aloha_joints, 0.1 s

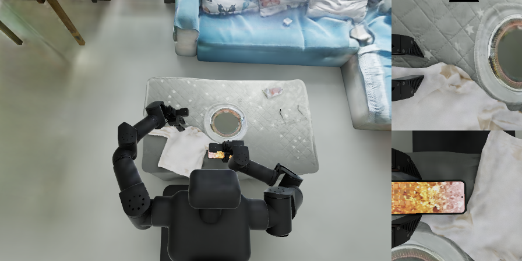R joints -19 -38 60 -119 48 66 84, 317 -131 52, 0 8 -100, 100 0 0, 67. L joints -70 31 -101 -60 29 17 -49, 506 132 30, 0 -33 -94, -100 -1 0, 34. Camera 45 49 1335, 31 0 -95, 1 -100 1
[-1.224, 0.540, -1.766, -1.043, 0.502, 0.296, -0.850, 0.32, -0.340, -0.658, 1.052, -2.084, 0.833, 1.156, 1.466, 0.62]

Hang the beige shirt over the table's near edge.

[-1.210, 0.526, -1.767, -1.012, 0.500, 0.279, -0.849, 0.33, -0.340, -0.658, 1.052, -2.084, 0.833, 1.156, 1.466, 0.24]
